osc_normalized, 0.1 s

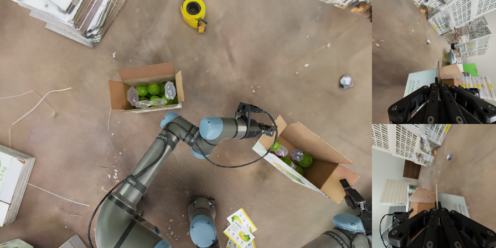R 295 -729 309, 83 27 -48, -37 -38 -85, 3. L 487 -447 310, 6 -87 -48, -22 -48 85, 3. Camera 484 -145 1108, -1 6 -100, 7 -100 -6

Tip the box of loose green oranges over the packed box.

[0.052, 0.110, 0.070, 0.064, 0.049, 0.049, 1.00, -0.011, 0.153, 0.072, 0.011, 0.077, 0.061, 1.00]
